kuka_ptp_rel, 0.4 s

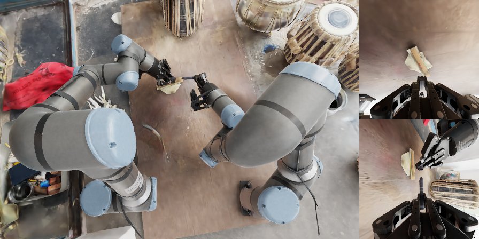R joints -41 -121 -142 49 73 -74, 508 -42 90, 74 40 -54, 51 19 84, 13. L joints -85 -108 -115 -52 57 -80, 518 72 54, -4 -55 -83, 100 -5 -1, 16. Camera 82 -3 968, 26 4 -97, 3 -100 -3

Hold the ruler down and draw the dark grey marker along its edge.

R: PTP_REL {A1 -0.03, A2 0.05, A3 -0.01, A4 0.04, A5 0.01, A6 -0.04}
R: GRIP(0.0)
L: PTP_REL {A1 -1.51, A2 -0.16, A3 0.36, A4 0.81, A5 -0.26, A6 -1.93}
L: GRIP(0.0)
